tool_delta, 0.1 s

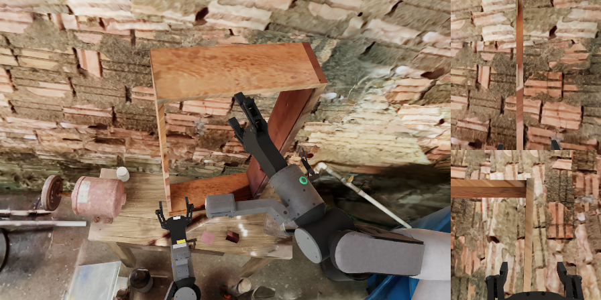R 85 476 344, -50 -1 86, 1 -100 0, 70. L -35 929 320, -21 -6 98, 98 -4 20, 69. Camera 1179, 11 87 48, 99 -13 0

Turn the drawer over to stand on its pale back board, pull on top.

R500502494500500500501 L502500495500500500501
